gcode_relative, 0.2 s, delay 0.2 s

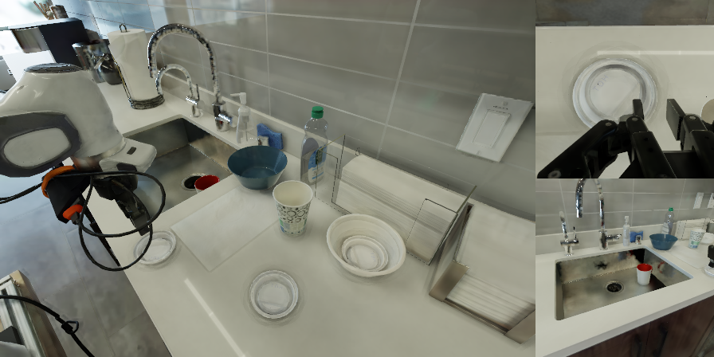R 336 27 61, 2 0 -100, 10 99 0, 28. Camera 237 -467 497, 58 54 -62, 66 -75 -4

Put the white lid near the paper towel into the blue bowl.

G91 G1 X0.6 Y0.3 Z-7.1 A0.0 B0.0 C0.0 S27.8
